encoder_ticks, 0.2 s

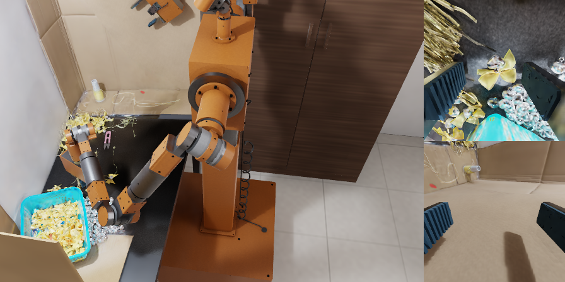R joints 84 102 -75 -141 20 20 88, 376 -366 426, 78 -1 -63, 63 2 78, 88. L joints -125 -80 146 -93 -34 104 57, 483 221 14, 0 0 -100, -91 42 0, 58. Camera -106 989 1196, 10 -67 -74, -99 -14 0
3005,3212,1194,438,2277,2276,3053,88,628,1140,3712,994,1657,3227,2697,58

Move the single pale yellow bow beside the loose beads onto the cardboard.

3005,3212,1194,438,2277,2276,3053,88,632,1140,3712,997,1660,3222,2697,57
